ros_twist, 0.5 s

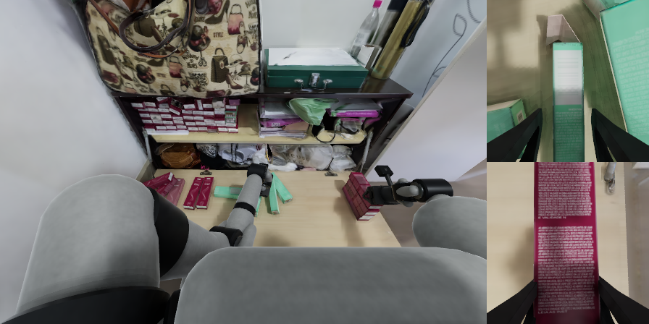R 447 -457 122, 48 0 -88, -1 -100 0, 44. L 525 -14 39, 31 -14 -94, -29 -96 5, 43. Base. Camera 65 61 718, 70 0 -72, 0 -100 0

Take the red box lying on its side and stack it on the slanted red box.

right_twist: {linear: {x: 0.002, y: -0.001, z: -0.011}, angular: {x: -0.01, y: 0.00, z: 0.00}}
right_gripper: {position: 0.070}
left_twist: {linear: {x: 0.006, y: -0.004, z: -0.009}, angular: {x: -0.01, y: 0.00, z: 0.00}}
left_gripper: {position: 0.030}
cmd_vel: {linear: {x: 0.000, y: 0.000}, angular: {z: 0.000}}
